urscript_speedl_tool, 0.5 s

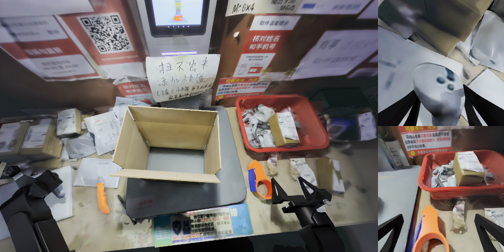R 361 542 61, -6 36 93, 100 4 5, 99. L -520 624 68, -41 81 43, 71 -1 71, 56. Camera 714, 3 90 44, 100 -3 0

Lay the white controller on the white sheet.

speedl(in_tool([0.000, 0.000, 0.000, 0.00, 0.00, 0.00]), a=5) # right
rq_move(3) # right
speedl(in_tool([-0.022, -0.062, 0.063, -0.06, -0.01, 0.10]), a=5) # left
rq_move(217) # left
